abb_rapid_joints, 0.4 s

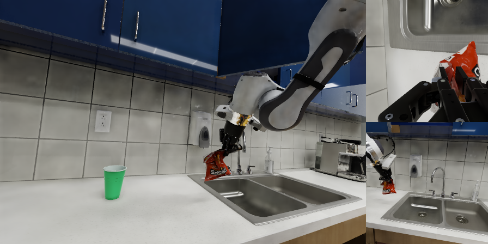R joints 6 -10 -7 -147 -55 167 -41, 553 9 218, 56 -18 -81, -82 -3 -57, 19. Camera 29 450 297, 92 -40 6, -40 -91 8
MoveAbsJ [5.7,-9.6,-7.4,-146.7,-55.2,167.3,-41.1], vmax, fine, tool0;
g_MoveTo 18.7;

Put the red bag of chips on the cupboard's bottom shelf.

MoveAbsJ [13.8,-22.2,-36.3,-159.5,-48.8,186.5,-43.2], vmax, fine, tool0;
g_MoveTo 0.4;
